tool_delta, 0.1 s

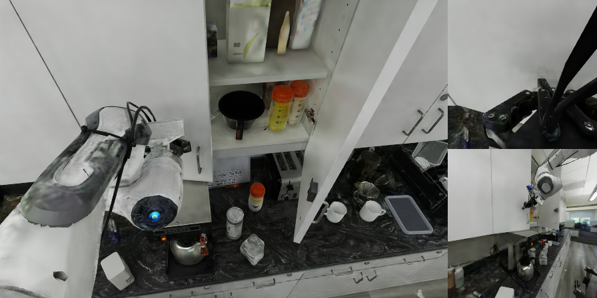R -158 482 507, -14 39 91, 99 -3 16, 0. Camera 1166, 0 72 70, 100 0 0

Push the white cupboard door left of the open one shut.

R527511543512503499501
